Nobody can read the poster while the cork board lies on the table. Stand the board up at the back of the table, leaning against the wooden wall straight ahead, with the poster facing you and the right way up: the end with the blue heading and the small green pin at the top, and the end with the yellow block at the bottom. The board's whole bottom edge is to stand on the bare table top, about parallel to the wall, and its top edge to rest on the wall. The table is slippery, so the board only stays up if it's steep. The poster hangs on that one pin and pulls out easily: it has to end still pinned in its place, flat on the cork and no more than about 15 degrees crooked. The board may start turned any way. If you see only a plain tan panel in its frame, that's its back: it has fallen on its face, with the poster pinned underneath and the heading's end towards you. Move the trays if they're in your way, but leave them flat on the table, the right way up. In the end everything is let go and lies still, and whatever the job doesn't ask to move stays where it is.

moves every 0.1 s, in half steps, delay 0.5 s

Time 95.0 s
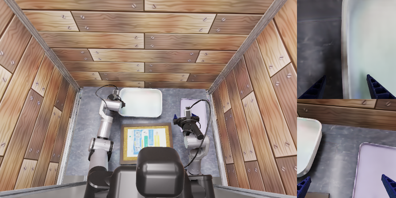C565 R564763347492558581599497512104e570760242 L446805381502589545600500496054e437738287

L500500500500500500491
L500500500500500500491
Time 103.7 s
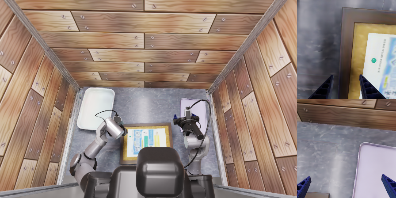C565 R564763347492558581599497512104e570760242 L455799313501600509599498511040e413745264

Le542542473
Le542542473
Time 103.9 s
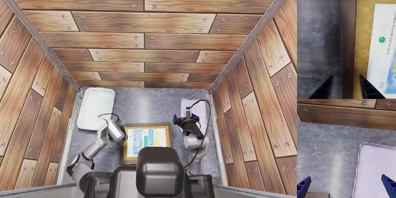C565 R564763347492558581599497512104e570760242 L455802305500600502600500505040e411744263

L500522500
L500538500502502501500
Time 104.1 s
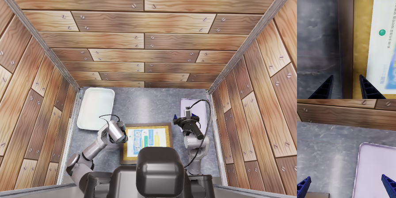C565 R564763347492558581599497512104e570760242 L456802303500600500600500504040e411743263

L501542496e484488501
L502524494e478476511
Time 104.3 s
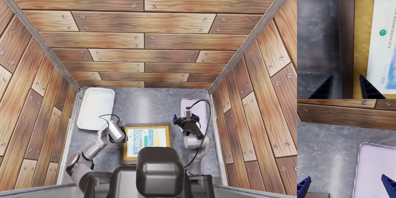C565 R564763347492558581599497512104e570760242 L456802303500600500600500504040e411743263

L496516499
L500518500
L500520500
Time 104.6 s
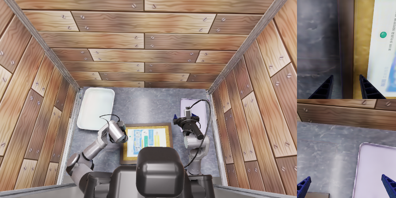C565 R564763347492558581599497512104e570760242 L455804304500600500600500504040e410743263

L501518498e488482511
L501516498e483476515
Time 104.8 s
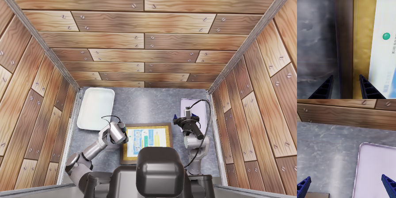C565 R564763347492558581599497512104e570760242 L456808303500600500600500504040e409742263

L496512502
L499512497
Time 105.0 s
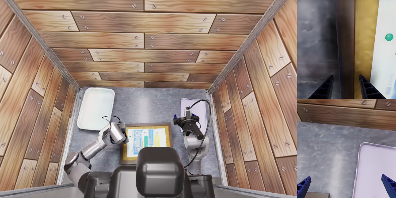C565 R564763347492558581599497512104e570760242 L456810303499600501600500504040e408741263

L500510500
L498512499e494490505
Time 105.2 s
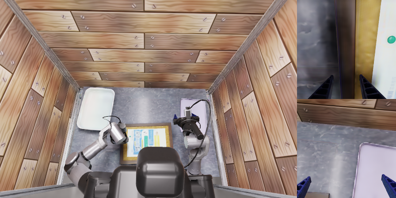C565 R564763347492558581599497512104e570760242 L456812303500600500600500504040e408740264

L501508498500500500460e493488507
L498502499500500500460
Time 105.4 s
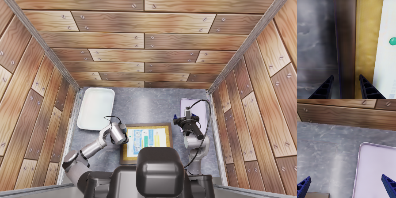C565 R564763347492558581599497512104e570760242 L456813303499600500600500504040e407739265

L497502498500500500475
L497502498500500500476
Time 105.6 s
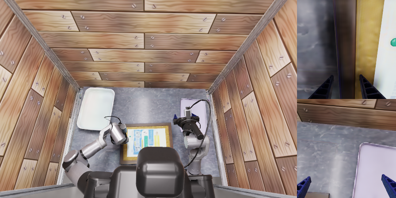C565 R564763347492558581599497512104e570760242 L456814304499600500600501504040e407738265

L498502496500500500476
L498504496500500500476
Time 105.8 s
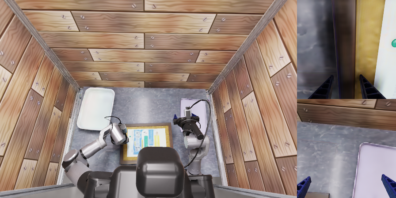C565 R564763347492558581599497512104e570760242 L456815304500600501600500504033e406738266

L499502497
L498502499
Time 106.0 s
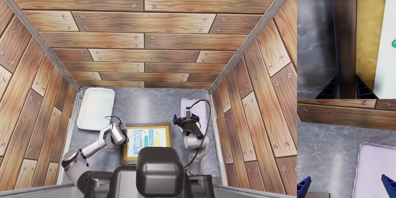C565 R564763347492558581599497512104e570760242 L456815304500600501600500504026e406737266

L498502499
L499502497
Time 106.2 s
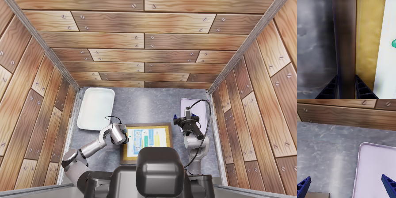C565 R564763347492558581599497512104e570760242 L456815304500600501600500504026e406737266

L499502497
hold
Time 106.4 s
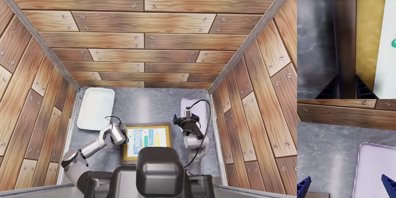C565 R564763347492558581599497512104e570760242 L456815304500600501600500503026e406737266

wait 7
L499490516498510503490
L499476533498520506490
L505476559501528506490
L512486571502536504490
L509492547502522501490e515474542
L512494547500522500490e516474540
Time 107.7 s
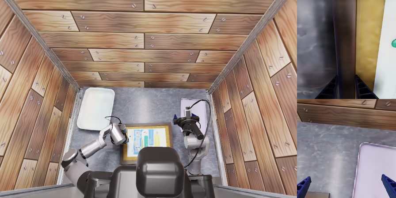C565 R564763347492558581599497512104e570760242 L456815304500600501600500502026e406737267

L515492563502532501490
L516492552503522499490
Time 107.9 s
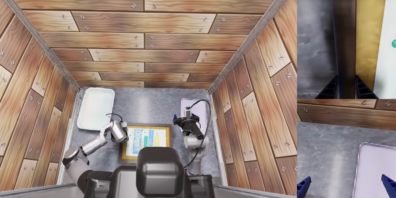C565 R564763347492558581599497512104e570760242 L455813308497600500600503493026e408736271

L518490548502522501490
L524486560501530503490
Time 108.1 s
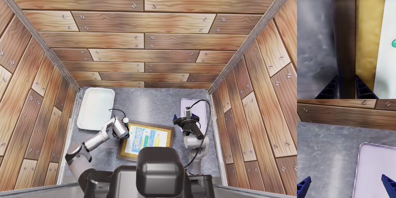C565 R564763347492558581599497512104e570760242 L457812315496600501598504481026e411733277

L521486551502522501490
L522482549503522502490
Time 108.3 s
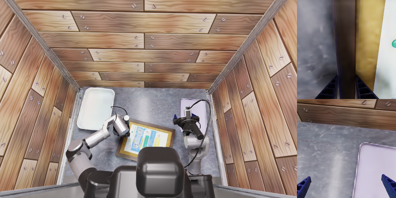C565 R564763347492558581599497512104e570760242 L458812320496600501595504469026e413731280

L529480556505532503490
L528480548505524503490
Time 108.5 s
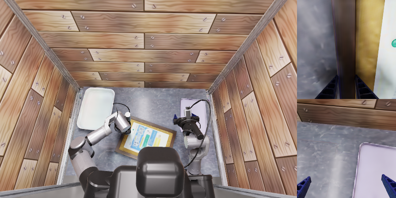C565 R564763347492558581599497512104e570760242 L458811324496600502593504464026e416731283

L527478545505522503490
L533472554505530506490
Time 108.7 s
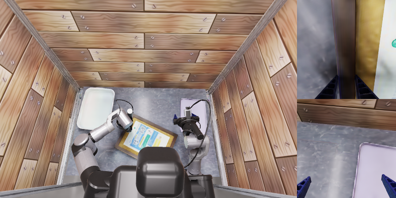C565 R564763347492558581599497512104e570760242 L461810329495600502589505455026e420729287

L530474545505522503490e537472528
L533468544507524505490
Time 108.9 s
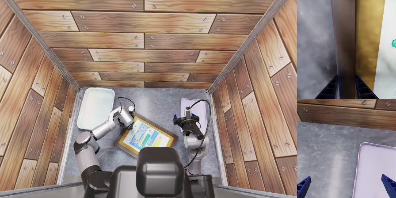C565 R564763347492558581599497512104e570760242 L463809334494600503584507446026e423728289

L542458553509534508490
L554446559512538508490
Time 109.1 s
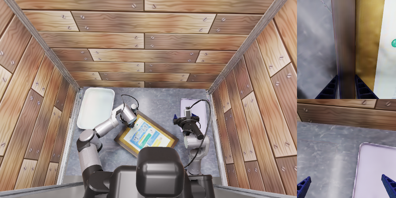C565 R564763347492558581599497512104e570760242 L465807338493600505579508439026e427726292

L551444557514536507490
L551438557517536507490
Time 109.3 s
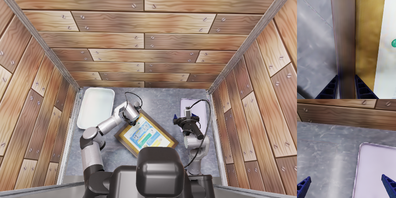C565 R564763347492558581599497512104e570760242 L469804344492599508571511431026e432724295

L552432555519536508490
L548426554522534507490
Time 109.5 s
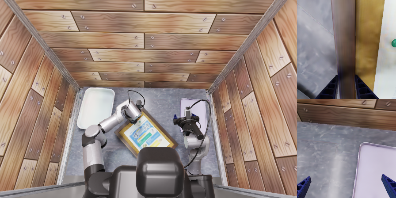C565 R564763347492558581599497512104e570760242 L473801349490599511562515423026e436721298

L546422553522534507490
L543414551525532505490
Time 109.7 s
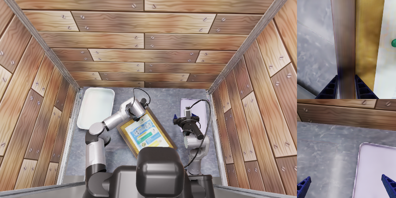C565 R564763347492558581599497512104e570760242 L477797353489598515554518418026e440718300

L540408551528530505490
L532404556531530504490
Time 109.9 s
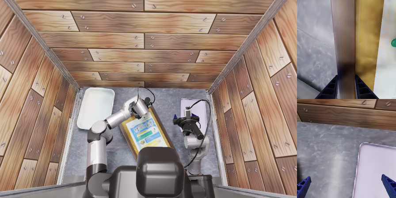C565 R564763347492558581599497512104e570760242 L481791358489597522542525413026e443715301

L527400557534526504490
L515396559535522502490
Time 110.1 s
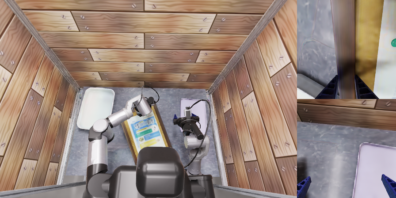C565 R564763347492558581599497512104e570760242 L487782365490594532527534410026e446711303

L510396560538520502490
L498396567540514501490
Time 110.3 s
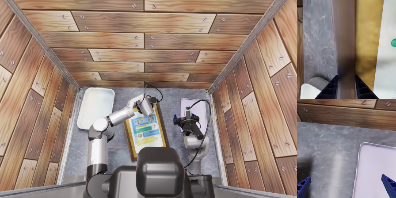C565 R564763347492558581599497512104e570760242 L489776368491591540519541411026e446708303

L498400567539510500490
L500438539523504499490
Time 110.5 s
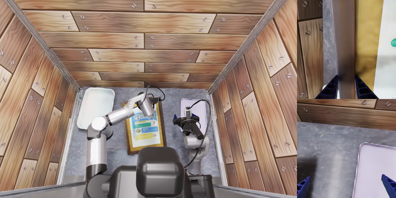C565 R564763347492558581599497512104e570760242 L492767374494586550510551414026e444705304

L505476511508502498490
L507494500
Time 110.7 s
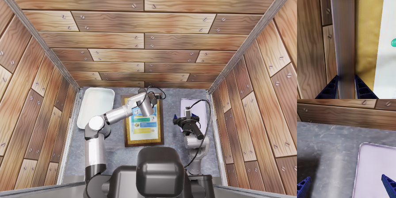C565 R564763347492558581599497512104e570760242 L493757380497579561503561421026e442702304

L504494501
L504494501
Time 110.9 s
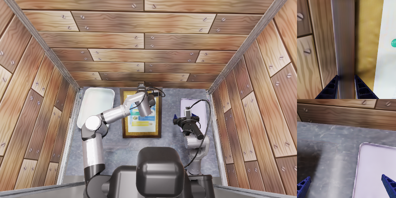C565 R564763347492558581599497512104e570760242 L492747387500570572500572430026e439699304

L504494501
L504496501
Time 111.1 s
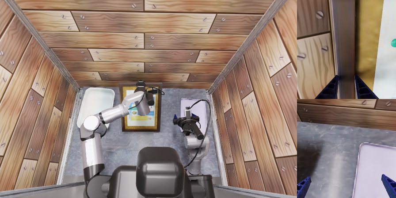C565 R564763347492558581599497512104e570760242 L491742391500565576500576435026e438698304

L504496501
L502496501
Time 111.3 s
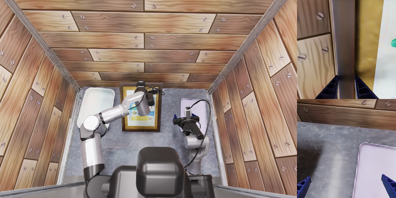C565 R564763347492558581599497512104e570760242 L492742391501565576499576435026e438698304

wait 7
L496468531516500501490
L492436562533500501490
L490430578540498498490
L493444578539498500490
L498462567532500500490
L496478553523500501490
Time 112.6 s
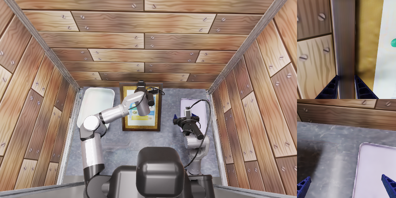C565 R564763347492558581599497512104e570760242 L492740392502563578499578437026e438698304

L495488540519498501490
L495494533514498500490
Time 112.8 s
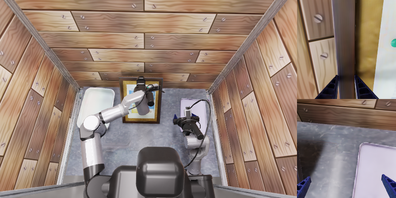C565 R564763347492558581599497512104e570760242 L491731401502548588500588452026e439698304

L498500518507500500490
L494502515506498502490
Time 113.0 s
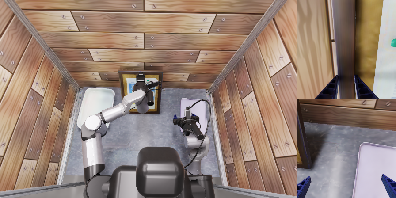C565 R564763347492558581599497512104e570760242 L492725408502536593500593464026e440699304

L496502519507498500490
L496502519507498500490
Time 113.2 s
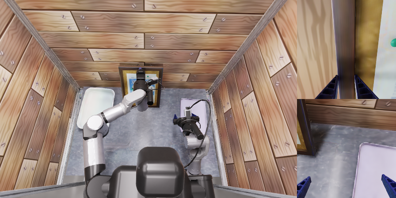C565 R564763347492558581599497512104e570760242 L492724412502531595500595469026e442699304

L494502515506500502490
L497504512504500501490
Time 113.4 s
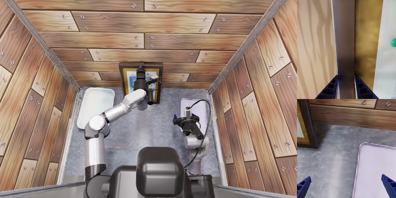C565 R564763347492558581599497512104e570760242 L492723415502527596500596473026e443700305

L495504507
L497504508503498502490
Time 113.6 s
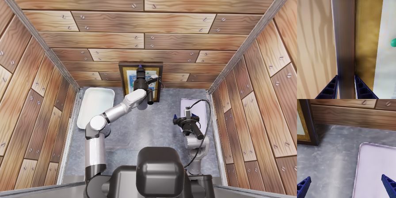C565 R564763347492558581599497512104e570760242 L492722416502524597500597476026e444701305

L497502512504498501490
L497504512504500501490
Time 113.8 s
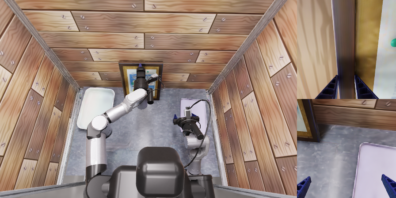C565 R564763347492558581599497512104e570760242 L492722418502521598500598479026e445702305

L497502508502500501516
L496506502502498501516
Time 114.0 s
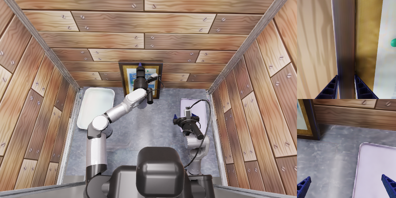C565 R564763347492558581599497512104e570760242 L492722419502520598500598480026e446702305

L498504499500500500513
L498508499
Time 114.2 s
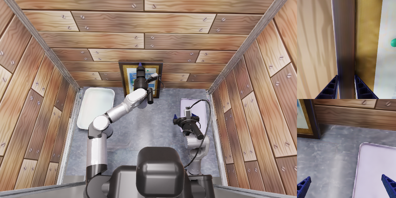C565 R564763347492558581599497512104e570760242 L492722420502519598500598481026e447703305

L497508501
L498508499
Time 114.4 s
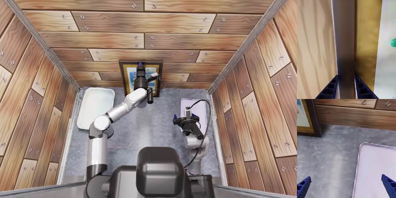C565 R564763347492558581599497512104e570760242 L492721421502517598500599483026e448703305

L498506499
L498506499
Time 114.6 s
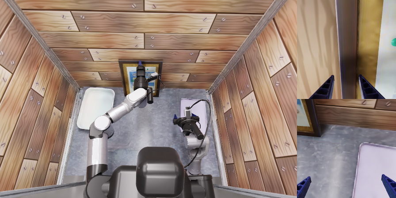C565 R564763347492558581599497512104e570760242 L492721421502516599500599484039e448703305

L498504499
hold
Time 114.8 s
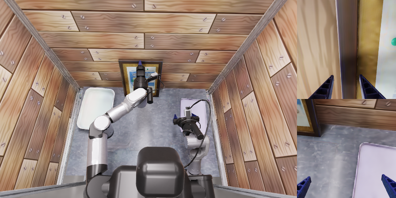C565 R564763347492558581599497512104e570760242 L492721421502517599500599483040e448703305

hold
L500498483
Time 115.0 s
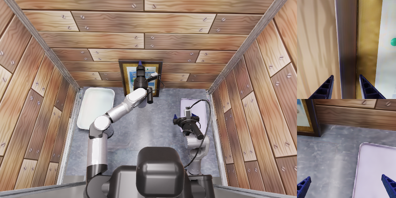C565 R564763347492558581599497512104e570760242 L492721421502517599500599483040e448703305

L499494466
L504472437500500500540
